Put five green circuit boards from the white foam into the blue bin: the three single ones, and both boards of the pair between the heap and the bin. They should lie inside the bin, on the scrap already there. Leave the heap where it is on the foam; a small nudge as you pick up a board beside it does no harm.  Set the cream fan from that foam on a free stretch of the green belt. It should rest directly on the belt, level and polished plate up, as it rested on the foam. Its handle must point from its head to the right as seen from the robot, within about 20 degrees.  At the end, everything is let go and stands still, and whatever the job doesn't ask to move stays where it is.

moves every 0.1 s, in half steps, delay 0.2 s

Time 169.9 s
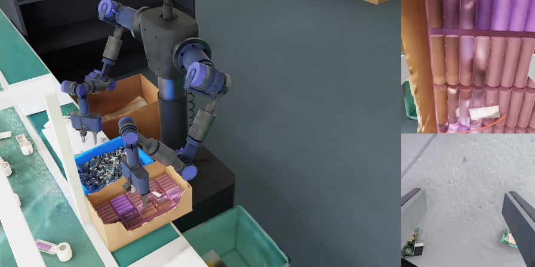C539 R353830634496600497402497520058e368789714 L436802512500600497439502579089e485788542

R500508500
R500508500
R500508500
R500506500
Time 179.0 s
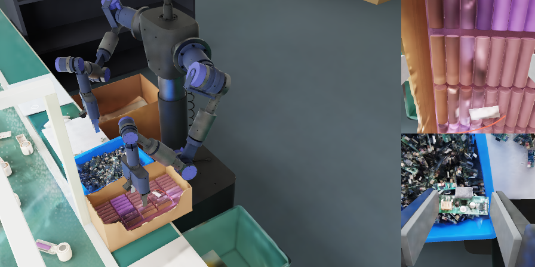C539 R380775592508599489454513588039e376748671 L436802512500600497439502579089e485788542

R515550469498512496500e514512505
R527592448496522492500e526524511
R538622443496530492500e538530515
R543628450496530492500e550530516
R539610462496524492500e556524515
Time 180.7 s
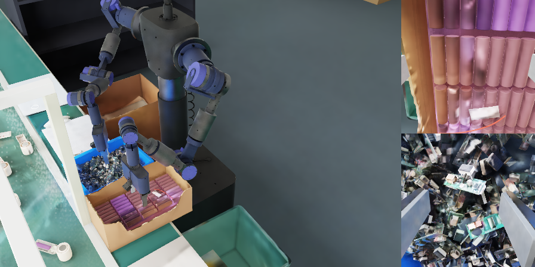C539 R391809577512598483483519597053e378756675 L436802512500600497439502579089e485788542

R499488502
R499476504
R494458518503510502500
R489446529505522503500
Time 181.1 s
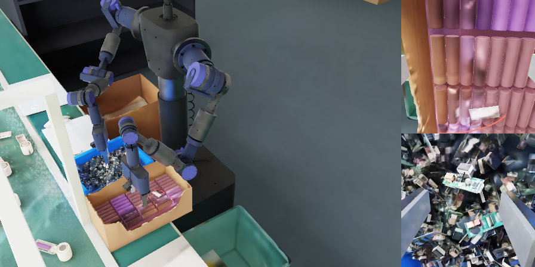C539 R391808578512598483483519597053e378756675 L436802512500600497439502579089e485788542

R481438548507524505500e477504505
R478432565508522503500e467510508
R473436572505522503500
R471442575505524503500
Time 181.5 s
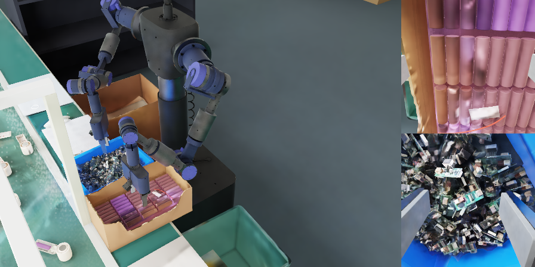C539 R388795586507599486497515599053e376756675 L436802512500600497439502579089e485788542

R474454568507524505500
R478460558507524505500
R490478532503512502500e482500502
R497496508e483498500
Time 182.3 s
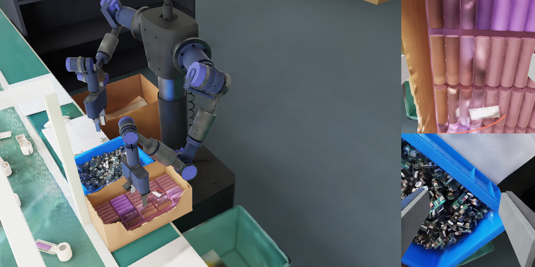C539 R382781604501599490518510598053e371759678 L436802512500600497439502579089e485788542

R459592554501516498500e485576566
R450624585504522501500e485600597
R452640613506522502500e492608622
R463638628508520503500e499602636
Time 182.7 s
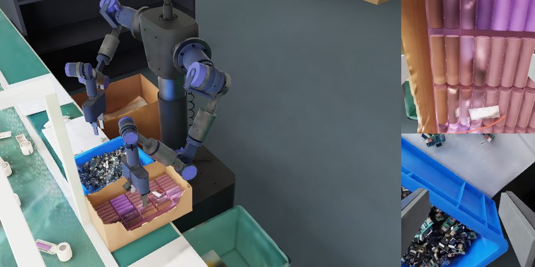C539 R376795612501600490527509596053e369769688 L436802512500600497439502579089e485788542

R476622630509518504500e504584633
R487592611507512505500e507560615
R493554571503506502500e506536575
R498522530e504514530
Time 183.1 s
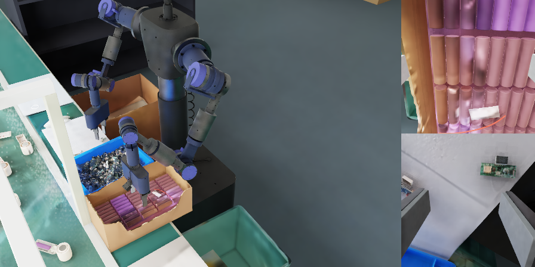C539 R369821638497600495540506592053e368788713 L436802512500600497439502579089e485788542

R498506506
hold
hold
hold
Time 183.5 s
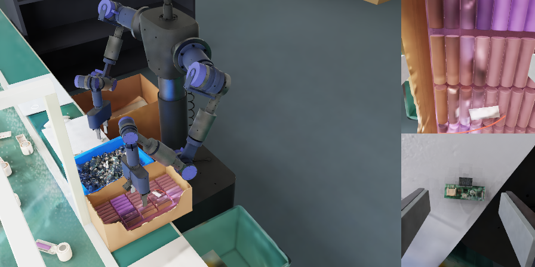C539 R369826644496600496541505591053e369792721 L436802512500600497439502579089e485788542

R499504502
R497510505
R498514503
R499516502
R500514500
R500512500
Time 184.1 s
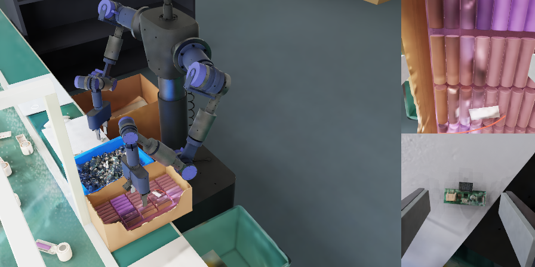C539 R368828644496600496542506591053e369793722 L436802512500600497439502579089e485788542

R500510500
R499510502
R500510500
R500510500
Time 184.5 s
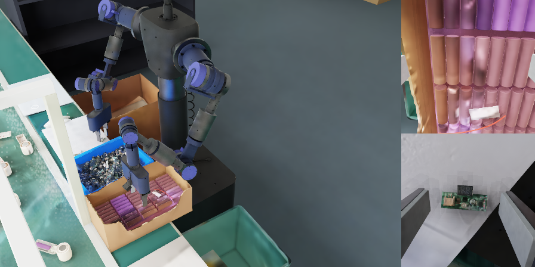C539 R368830644496600496542506591053e369793724 L436802512500600497439502579089e485788542

R500508500
R500506500
R500506500
R500506500
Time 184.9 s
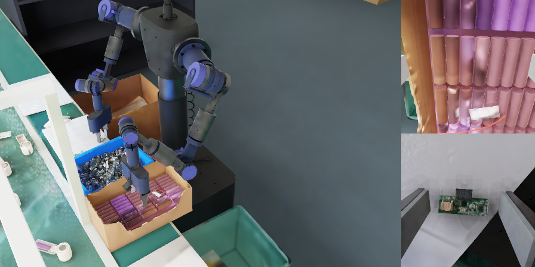C539 R368832644496600496542506591053e370794724 L436802512500600497439502579089e485788542

R498506499
R500500500
R500500500
R500500500
R500498500
hold
R500500500500500500495
R500500500500500500495
R500500500500500500491
R498500499500500500491
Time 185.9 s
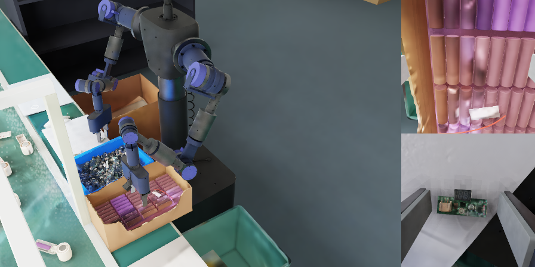C539 R368832645496600496542505591050e370794725 L436802512500600497439502579089e485788542

R498500499500500500491
R500500500500500500491
R500500500500500500491
R498500499500500500491
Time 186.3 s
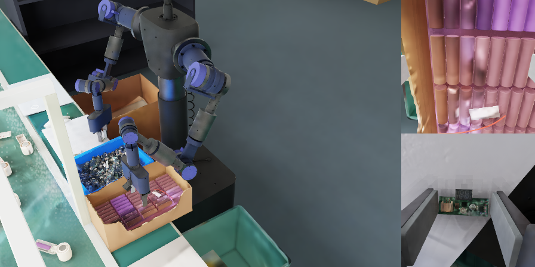C539 R368833645496600496542505591039e370794725 L436802512500600497439502579089e485788542

R498500499500500500495
R500500500500500500495
R500502500500500500495
R498502499500500500506
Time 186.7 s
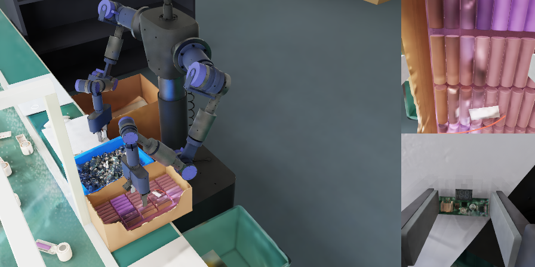C539 R368833645496600496542505591039e370794725 L436802512500600497439502579089e485788542

hold
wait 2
R501486496
R501474491
R506460475497494500500
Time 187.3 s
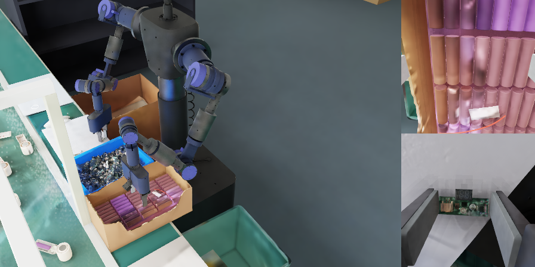C539 R368832645496600497542505591039e369793724 L436802512500600497439502579089e485788542

R509448460496488499500
R514436439495486497500
R517428421495486497500
R517430417494488498500
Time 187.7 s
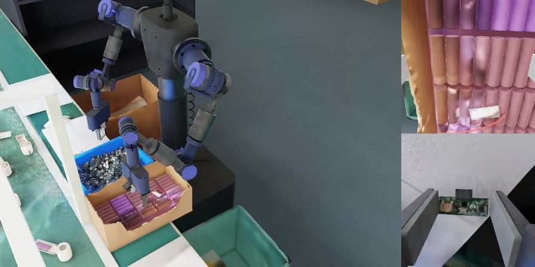C539 R369823638496600494537506593039e368790716 L436802512500600497439502579089e485788542

R519432415494488498500
R520434413495486497500e481440423
R520436413495486497500e479436426
R518436412494486498500
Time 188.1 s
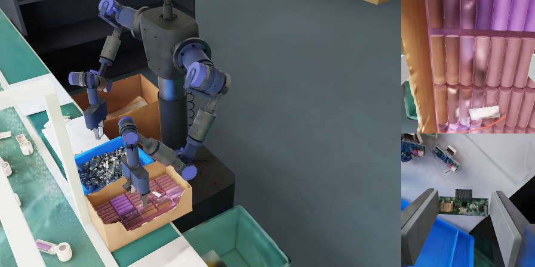C539 R372809621500600491527509596039e367779699 L436802512500600497439502579089e485788542

R519438411494486498500
R520438409496486499500
R521438412496486499500
R518446422495488497500
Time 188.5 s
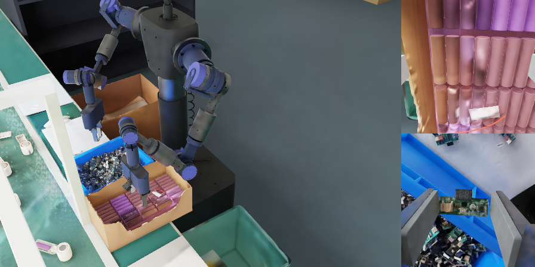C539 R376796602502599487518512598039e365765684 L436802512500600497439502579089e485788542

R516454433495488497500e496436458
R509474463496492499500e493462478
R501490491
hold
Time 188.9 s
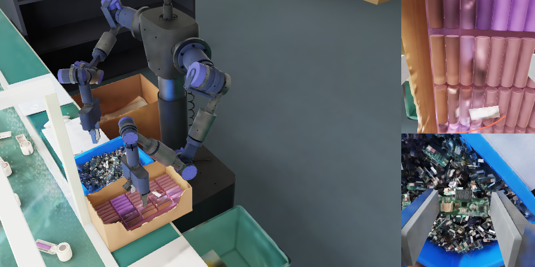C539 R380786586506599484509515598039e366752674 L436802512500600497439502579089e485788542

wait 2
R505514489501496498500e503498500
R511548464498484496500e507500497
R513582440492474494500e510504500
R512602438490472493500e512506501
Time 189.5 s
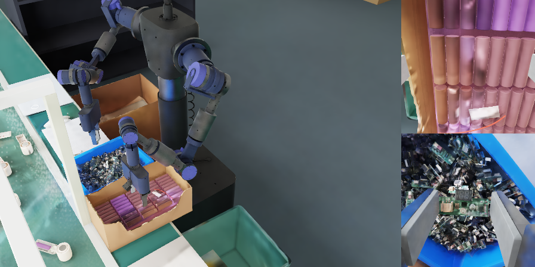C539 R380788583507598484505516599039e366750673 L436802512500600497439502579089e485788542

R511596449491476496500e512504501
R508564469494486498500e507502500
R503526490e503500500
R500504500
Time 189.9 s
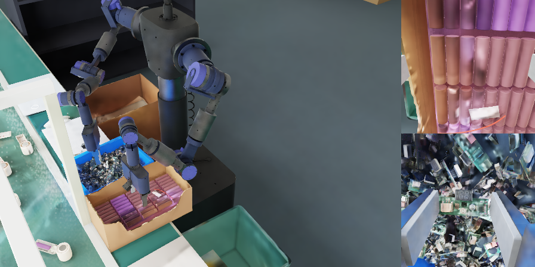C539 R383808572514597479487523597039e368751673 L436802512500600497439502579089e485788542

hold
hold
hold
R500500500500500500514
R500500500500500500514
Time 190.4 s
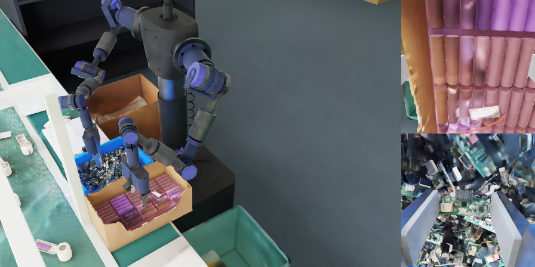C539 R383810571514597479486523596039e368751673 L436802512500600497439502579089e485788542

hold
hold
hold
hold
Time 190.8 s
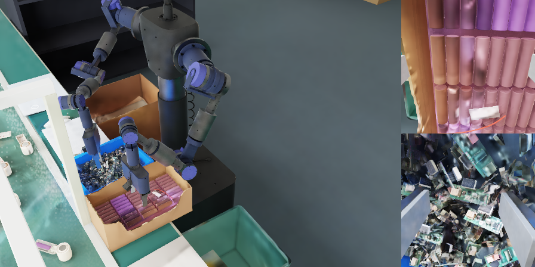C539 R383810571514597479486523596053e368751673 L436802512500600497439502579089e485788542

R499488502
R499476502
R495462511500494503495
R492448519504486505495
R483438534505486506491
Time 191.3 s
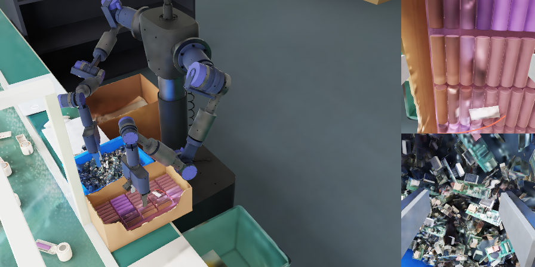C539 R383806572514597479484523596051e368750673 L436802512500600497439502579089e485788542

R478432548504486508491
R476436559504486508494
R475440563504486508500
R471446565504486508500
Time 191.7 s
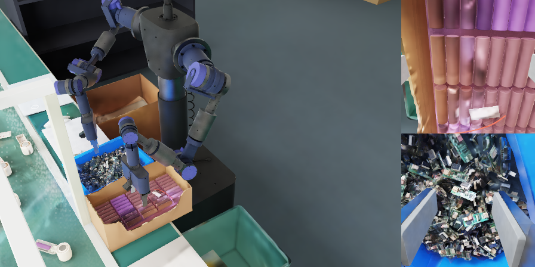C539 R380792580511598484473519594041e364749673 L436802512500600497439502579089e485788542

R470450567504486508500
R474456560504484508500
R477464553504484508500
R488482528504492505500
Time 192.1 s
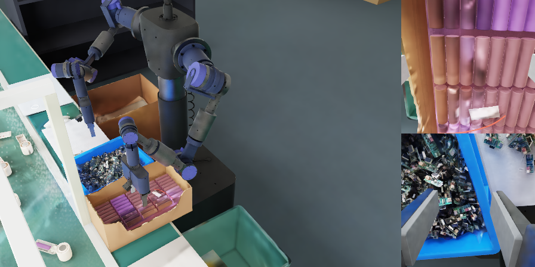C539 R374780594507599488461514591039e357750675 L436802512500600497439502579089e485788542

R495496507e507502500
Re510504500
hold
R493528507e496518512
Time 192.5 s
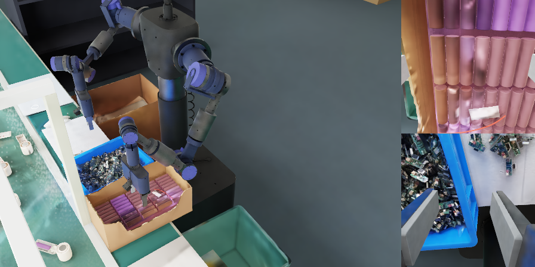C539 R372777599505599490456511589039e355750676 L436802512500600497439502579089e485788542

R473598525501492506500e486560544
R460672553505484511500e481600582
R465708583508480513500e482616608
R482694595512478511500e490604608
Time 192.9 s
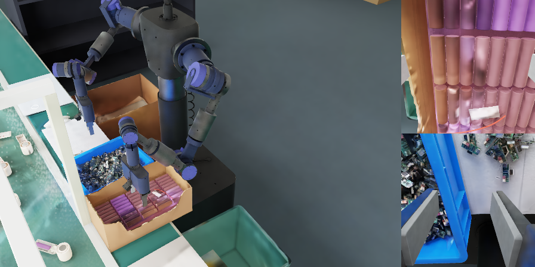C539 R369791603502600491451509587039e354758682 L436802512500600497439502579089e485788542

R492632573508484506500e497566577
R500552532503494502500e500528534
R500510507
hold
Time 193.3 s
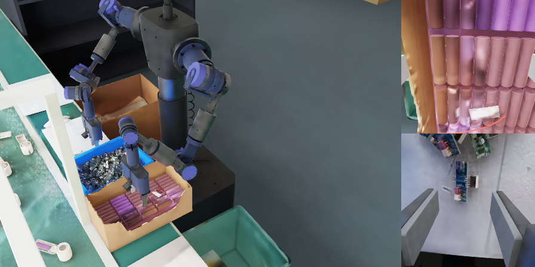C539 R365824619497600497440500580039e352776700 L436802512500600497439502579089e485788542

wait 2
R502506497
R506512495
R505514496
R501516498
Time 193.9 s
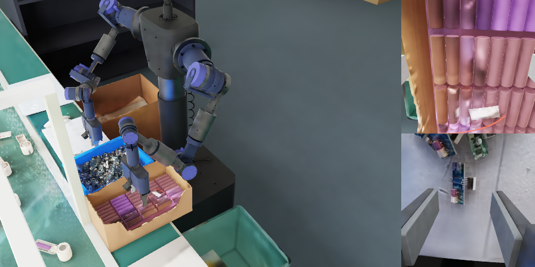C539 R365825618496600497440500580039e352777701 L436802512500600497439502579089e485788542

R498516499
R498514499
R500512500
R499512502
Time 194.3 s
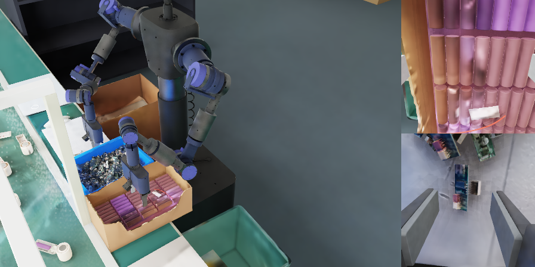C539 R365828618496600497440501580039e352777701 L436802512500600497439502579089e485788542

R499510502
R500510500
R500508500
R500508500
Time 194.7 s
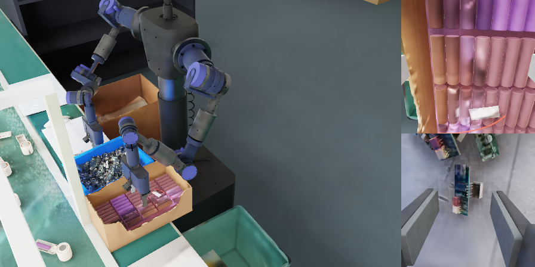C539 R365831618496600497440501580039e353778702 L436802512500600497439502579089e485788542

R500508500
R500506500
R500500500
hold
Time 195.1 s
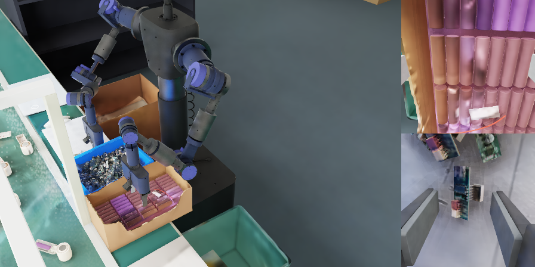C539 R365832618496600497440501580039e353778702 L436802512500600497439502579089e485788542

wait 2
R500502500500500500495
R500502500500500500495
R501502498500500500491
R501500498500500500495
R503504502500500500491
R500500500500500500495
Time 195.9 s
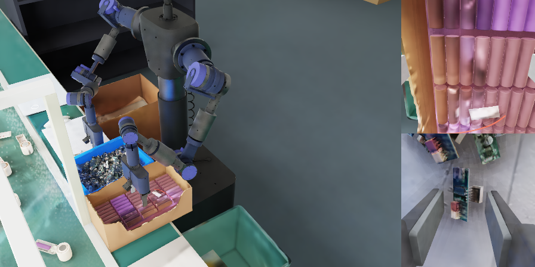C539 R365832618496600496440500580031e353778702 L436802512500600497439502579089e485788542

R500500500500500500491
R502500501500500500495
R500502500500500500491
R500502500500500500495
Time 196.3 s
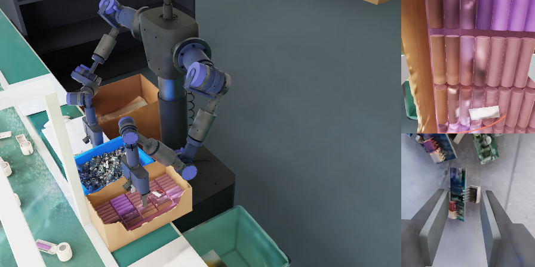C539 R365832618496600497440500580024e353778702 L436802512500600497439502579089e485788542

R500500500500500500495
R500500500500500500495
R500500500500500500506
hold
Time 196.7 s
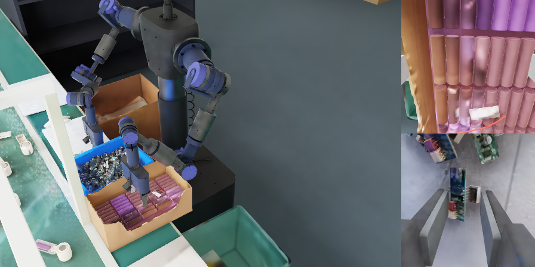C539 R365832618496600497440500580024e353778702 L436802512500600497439502579089e485788542

hold
R507498505
R511494508
R515492510
R514490512
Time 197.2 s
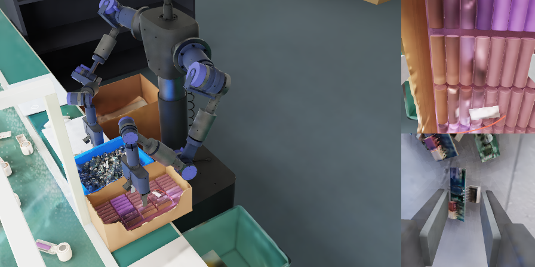C539 R365832618496600497440500580024e353778702 L436802512500600497439502579089e485788542

R514486512
R512484511
R507478505
R503472500
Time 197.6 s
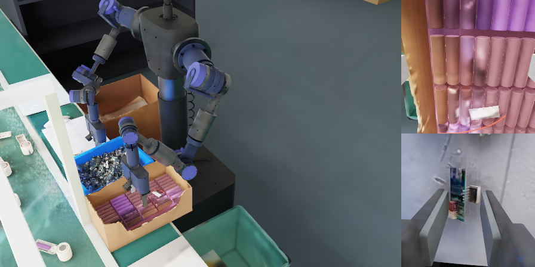C539 R368829621496600497440500580024e354779703 L436802512500600497439502579089e485788542

R505454493
R504438488
R511422471496514492500
R516412457493528485500
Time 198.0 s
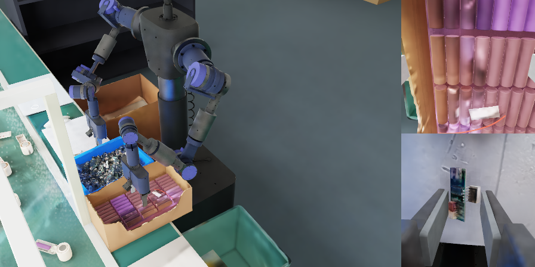C539 R369822621496600497440500580024e354777700 L436802512500600497439502579089e485788542

R519414445493530485500
R524420439493530485500
R527426431492532484500
R529432425492532484500
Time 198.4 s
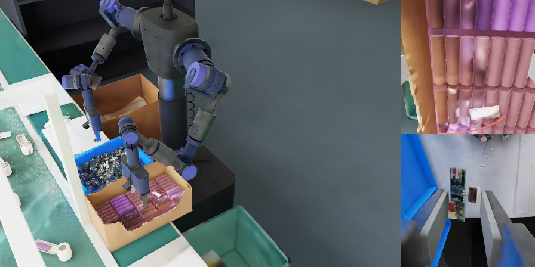C539 R373804611505600492457509590024e357769690 L436802512500600497439502579089e485788542

R527444431490530486500
R524454441490530486500
R513476468496516492500
R503494492e493492495
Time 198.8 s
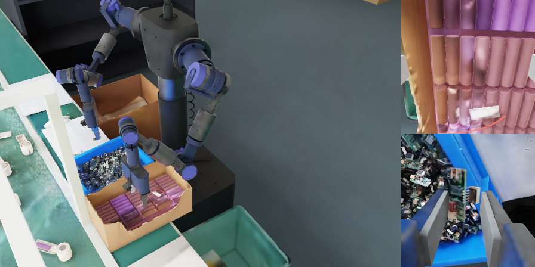C539 R379790596513598484482519597024e362761681 L436802512500600497439502579089e485788542

hold
hold
hold
R504508483500504497500e505496496
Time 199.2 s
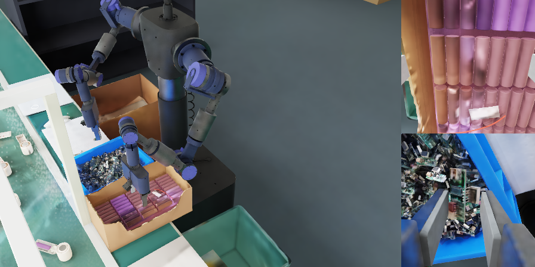C539 R380789593515597482486520597024e363759680 L436802512500600497439502579089e485788542

R517528446496514492500e515490489
R529552410494524488500e530486482
R538570395493528485500e541480477
R541578401493528485500e541478477
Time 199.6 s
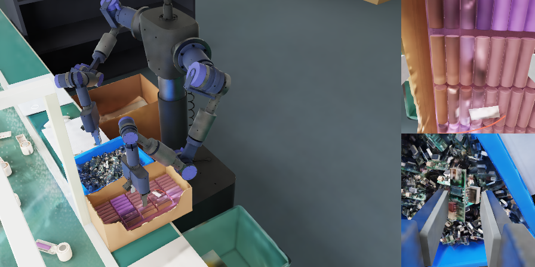C539 R382793585517596479495522597024e365758678 L436802512500600497439502579089e485788542

R534574424495524489500e534482483
R524546456498514496500e523486489
R512516484e509494494
hold
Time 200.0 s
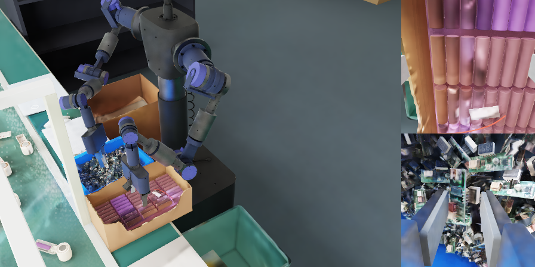C539 R389809567521594471515526595024e372754675 L436802512500600497439502579089e485788542

hold
hold
hold
R500500500500502500514
R498500499500502500514
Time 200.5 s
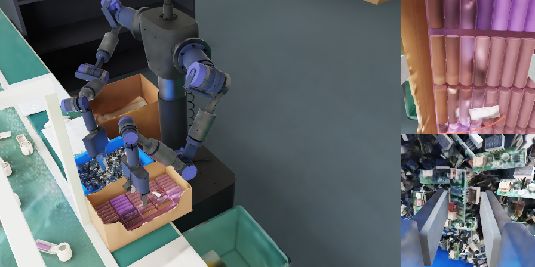C539 R390810566520593471516526595024e373754674 L436802512500600497439502579089e485788542

hold
hold
hold
hold
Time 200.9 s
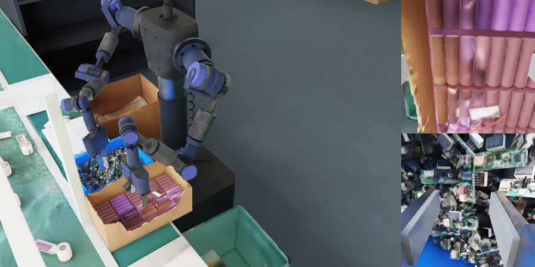C539 R390810566520593471517526595038e373754674 L436802512500600497439502579089e485788542

R497488505
R493476510
R482462522502516497495
R470454535505532493495
R457446550506534495495
